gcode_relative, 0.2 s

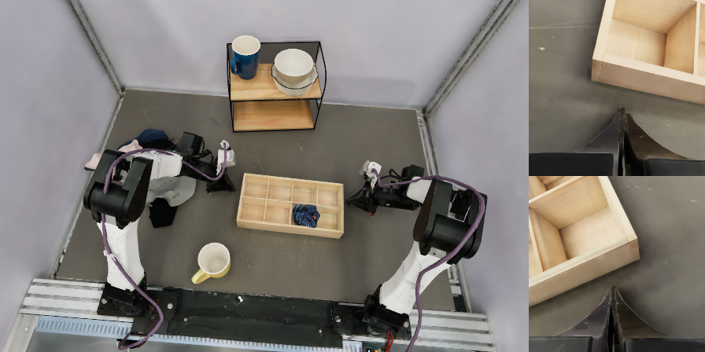R 342 -271 24, 28 85 -45, 90 -40 -19, 0. L 360 97 21, 2 -89 -46, -97 -13 21, 0. Camera -83 -14 921, 48 1 -88, 7 -100 2

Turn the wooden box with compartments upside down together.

T1 G91 G1 X0.2 Y11.3 Z-2.1 A0.1 B0.2 C-0.1 S0.0
T2 G91 G1 X0.6 Y-13.0 Z-0.8
